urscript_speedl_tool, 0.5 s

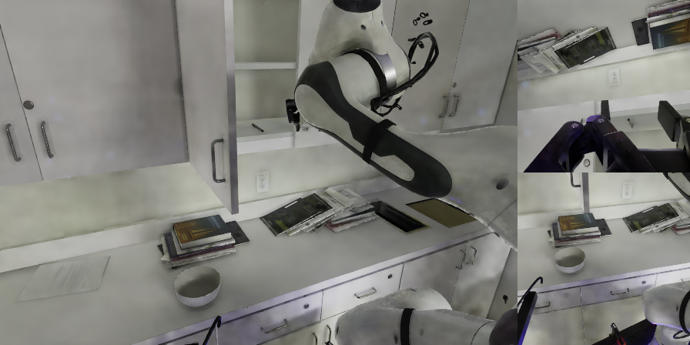R 126 161 744, -4 71 71, -100 0 -6, 52. Camera 837, 0 36 93, 100 0 0

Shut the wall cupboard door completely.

speedl(in_tool([0.041, 0.076, -0.077, 0.03, 0.15, 0.02]), a=5)
rq_move(149)
